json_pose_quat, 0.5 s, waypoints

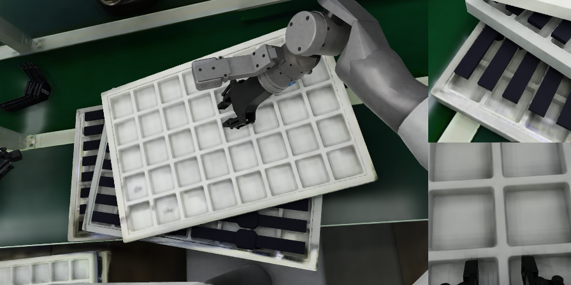R 372 -77 117, -11 70 -71, 98 18 3, 33. L 329 375 157, 41 -67 -62, -85 -52 1, 0. Camera 126 -213 755, 28 24 -93, -4 -96 -26
{"right": {"position": [0.372, -0.077, 0.117], "rotation": [0.286, -0.586, -0.714, -0.256], "gripper": 0.033}, "left": {"position": [0.329, 0.375, 0.157], "rotation": [0.216, 0.785, -0.437, 0.381], "gripper": 0.000}}

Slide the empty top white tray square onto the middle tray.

{"right": {"position": [0.373, -0.078, 0.113], "rotation": [0.285, -0.586, -0.714, -0.257], "gripper": 0.000}}
